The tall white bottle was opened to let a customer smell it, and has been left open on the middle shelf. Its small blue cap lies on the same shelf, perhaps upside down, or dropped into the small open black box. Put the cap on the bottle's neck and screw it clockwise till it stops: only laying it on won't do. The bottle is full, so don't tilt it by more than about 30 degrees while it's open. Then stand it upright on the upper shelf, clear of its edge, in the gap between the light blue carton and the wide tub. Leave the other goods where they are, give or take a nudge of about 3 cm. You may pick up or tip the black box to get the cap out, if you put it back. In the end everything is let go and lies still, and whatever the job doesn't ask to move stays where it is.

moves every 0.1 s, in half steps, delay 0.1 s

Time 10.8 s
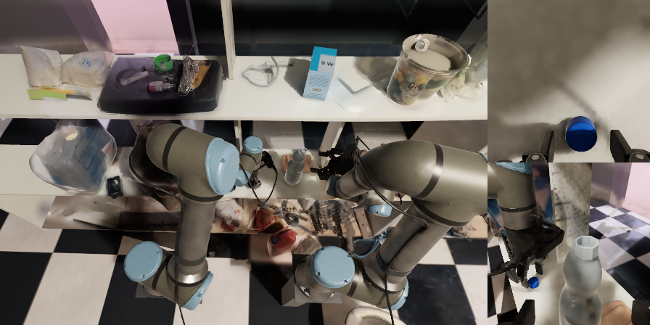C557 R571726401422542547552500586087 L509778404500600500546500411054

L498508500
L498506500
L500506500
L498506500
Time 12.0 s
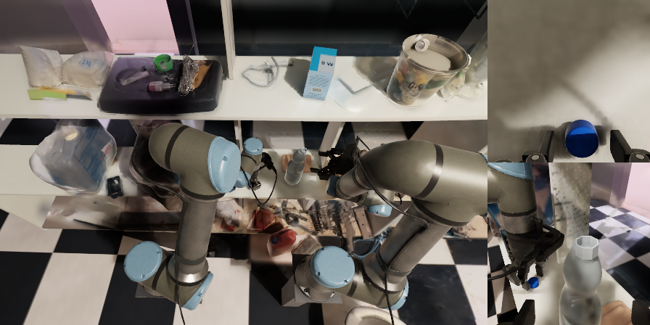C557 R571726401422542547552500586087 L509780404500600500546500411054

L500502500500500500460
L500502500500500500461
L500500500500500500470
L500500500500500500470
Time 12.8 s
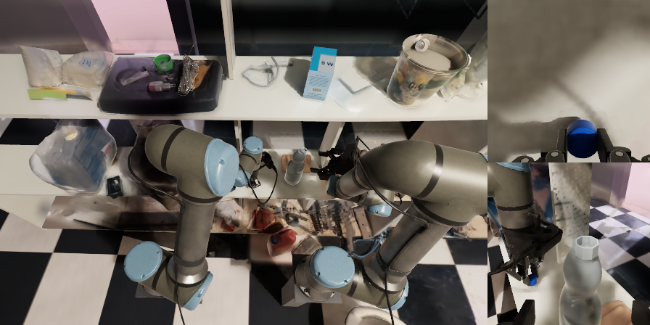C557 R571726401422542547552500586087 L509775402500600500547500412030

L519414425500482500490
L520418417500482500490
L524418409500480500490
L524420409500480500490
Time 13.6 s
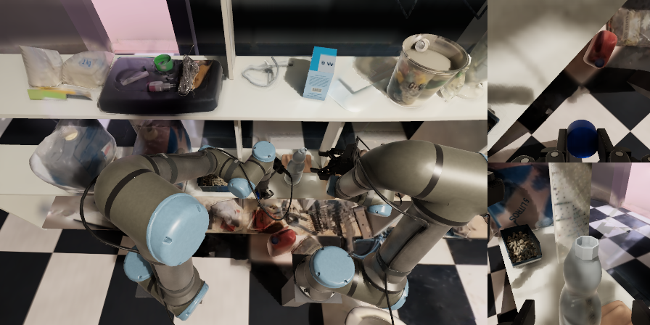C557 R571726401422542547552500586087 L517746372500600500567500425030

L519402433502474500490
L518396449502472500490
L515386469502472500490
L513380479500470500490
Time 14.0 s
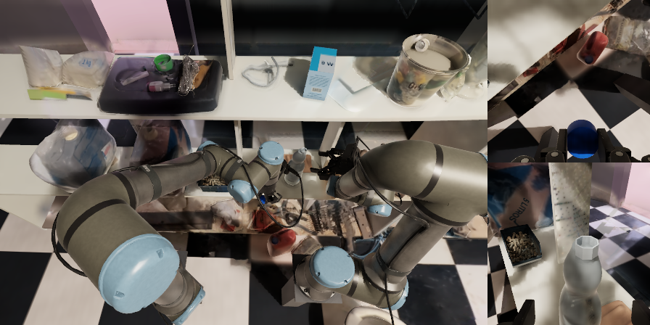C557 R571726401422542547552500586087 L520729361499600500578500437030

L511374485500468498490
L511372485500466498490
L511372487502466500490
L511374487502466500490
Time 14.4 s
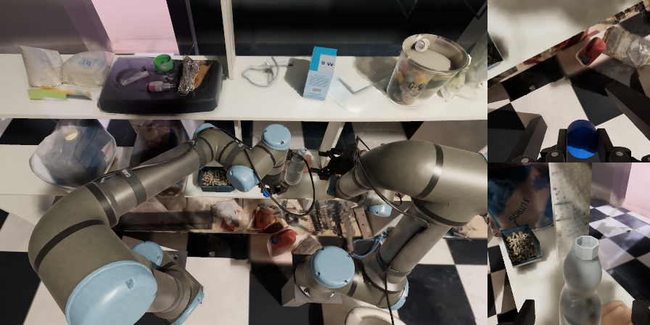C557 R571726401422542547552500586087 L522707358500600500589500455030

L509376488500468500490
L509376488500468500490
L509376488500468500490
L509378488502468500490
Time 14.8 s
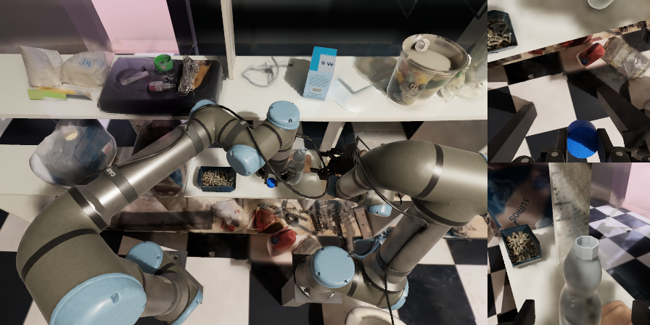C557 R571726401422542547552500586087 L524682356499600500597501477030

L507390488500472498490
L510404490500476500490
L506436492500482500490
L504458496500488500490
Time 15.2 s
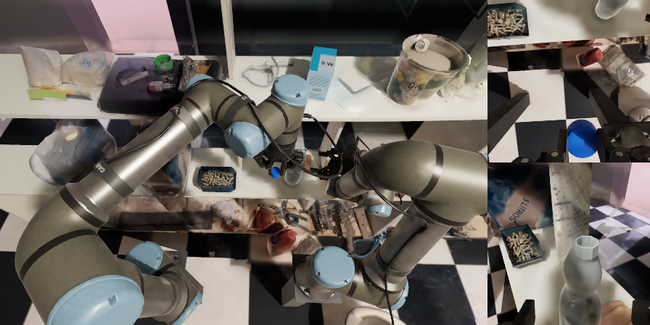C557 R571726401422542547552500586087 L525666354500600500600500491030

L500482498
L502490498
hold
hold
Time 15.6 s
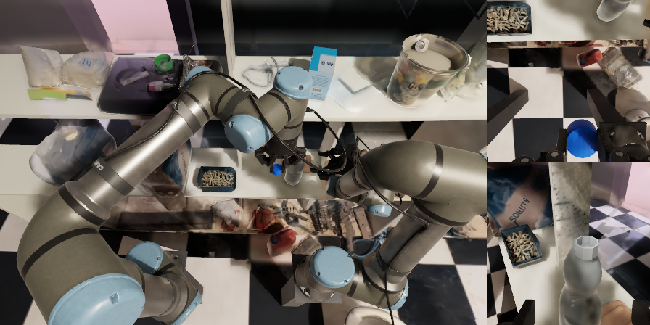C557 R571726401422542547552500586087 L525662353500600499600500495030

hold
R492506506
R484514511
R484514511
R486514511
R485516513
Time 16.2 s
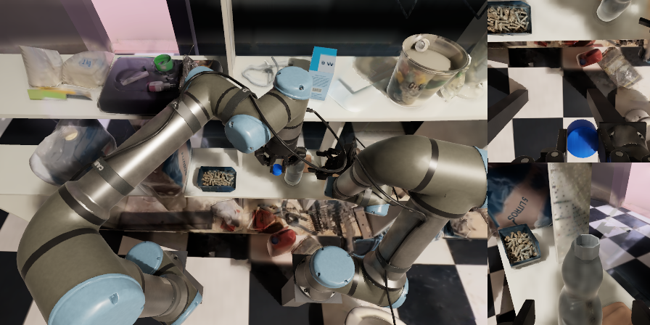C557 R569728402422542547552501586087 L525662353500600499600500495030

R487514513
R485514513
R485514513
R484514511
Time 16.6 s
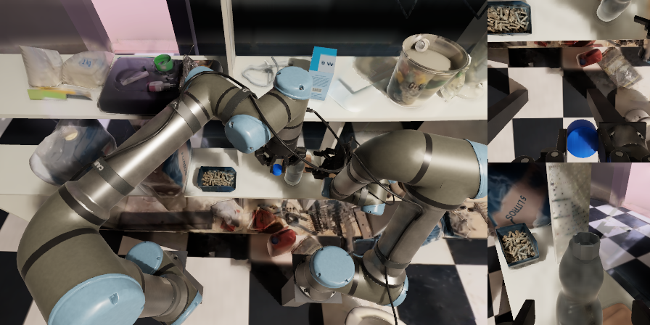C557 R567730404422542547552501586087 L525662353500600500600500495030

R486510511
R484508511
R481510513
R482508511
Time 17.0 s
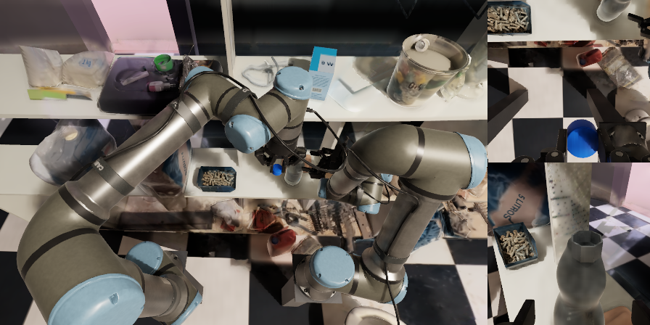C557 R564732406422542547552501586087 L525662353500600500600500495030

R484508509
R484506509
R488506507
R488504507
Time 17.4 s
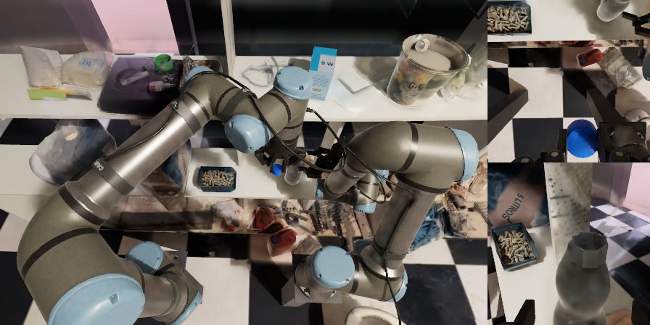C557 R561734408422542547552501586087 L525662353500600500600500495030

R490504506
R490504506
R492504506
R492504504
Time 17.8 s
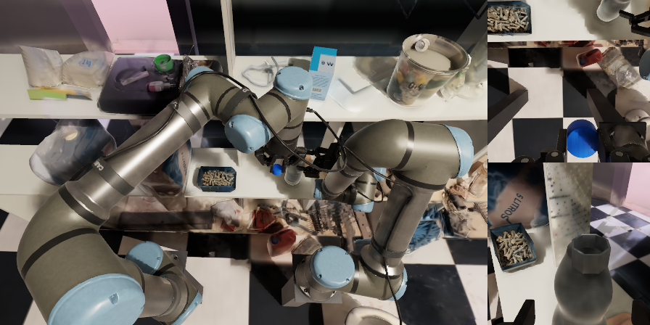C557 R560735409422542547552501586087 L525662353500600500600500495030

R490504504
R492504504
R492504504
R494502504
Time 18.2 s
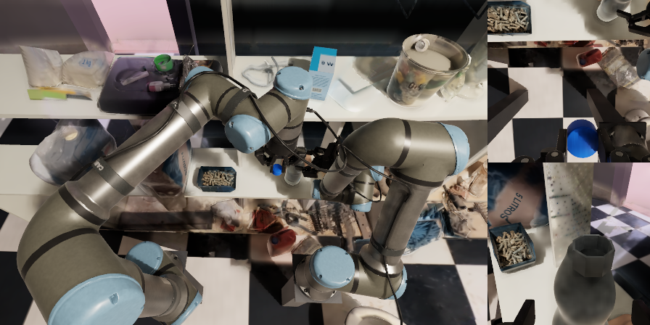C557 R559735409422542547552501586087 L525662353500600500600500495030

R494502502
R496502502
R494502502
R494502504
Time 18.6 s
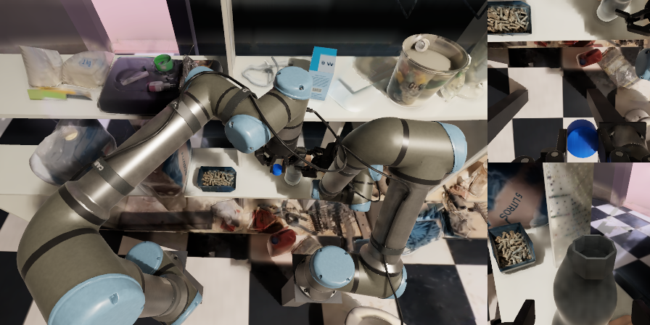C557 R558736410422542547552501586087 L525662353500600500600500495030

R494502504
R496502504
R494502502
R494502502
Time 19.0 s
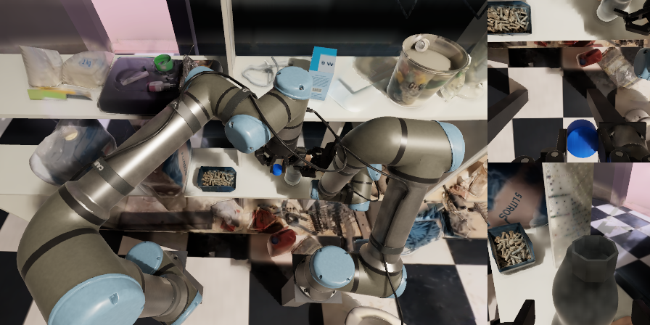C557 R557736410422542547552501586087 L525662353500600500600500495030

R494502502
R496502502
R496500502500500500460
R498500502500500500460
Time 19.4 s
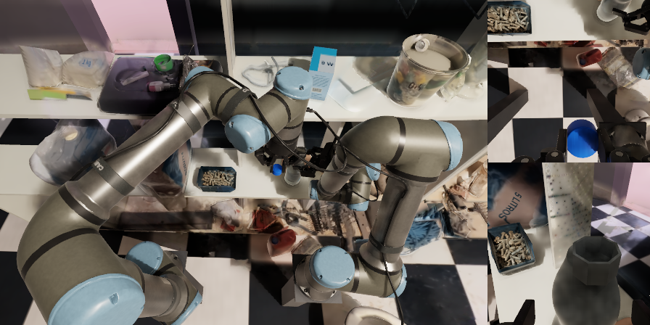C557 R556737411422542547552501586087 L525662353500600500600500495030

R498500502500500500460
R500500500502500500460
R500500500502500500460
R500500500500500500460
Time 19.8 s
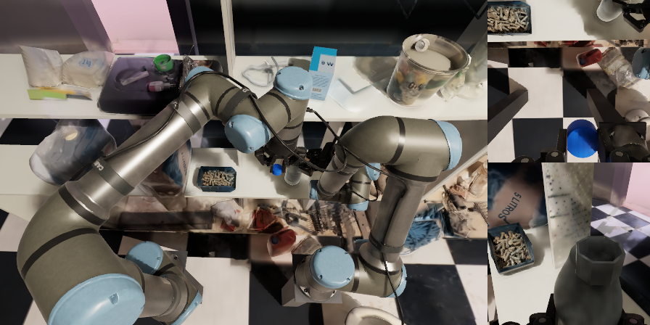C557 R556737411422542547552500586046 L525662353500600500600500495030

R500500500500500500460
R500500500500500500460
R500500500500500500460
hold
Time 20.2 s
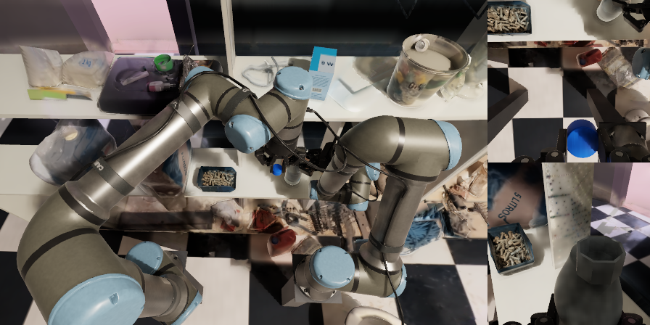C557 R556737411422542547552500586045 L525662353500600500600500495030

R489482484500496500490
R479464467500492500490
R461440442500486500490
R455432430500484500490
R446426418500480500490
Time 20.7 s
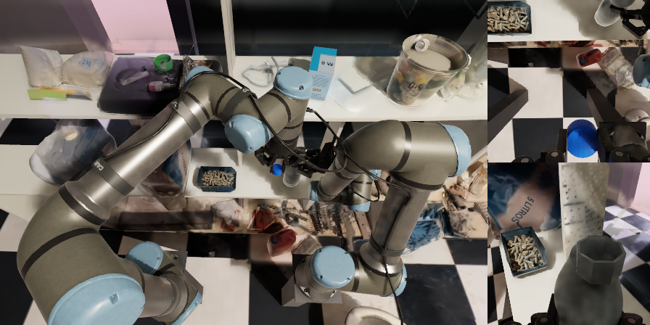C557 R552730404420542542547500588045 L525662353500600500600500495030

R446428416500480500490
R442426412502478500490
R442426410502478500490
R442426410502478500490
